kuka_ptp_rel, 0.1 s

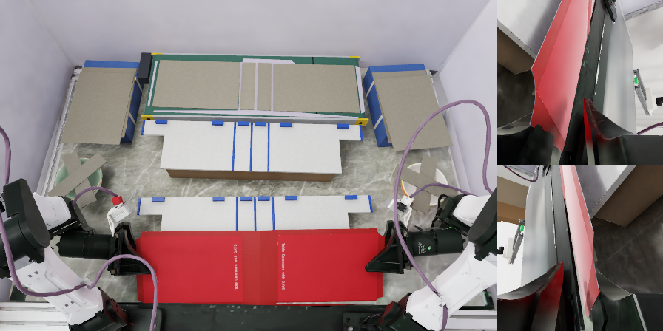R joints -35 122 50 -88 -51 -105, 146 -276 60, -5 98 -22, 53 -16 -83, 29. L joints 29 115 40 -80 58 99, 132 238 61, -1 -98 -21, -51 -17 84, 29. Camera 6 6 914, 41 1 -91, 2 -100 0

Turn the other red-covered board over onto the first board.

R: PTP_REL {A1 0.10, A2 -0.18, A3 0.05, A4 -0.15, A5 0.10, A6 0.11}
R: GRIP(17.3)
L: PTP_REL {A1 0.03, A2 -0.02, A3 -0.01, A4 -0.23, A5 -0.11, A6 0.25}
L: GRIP(16.2)
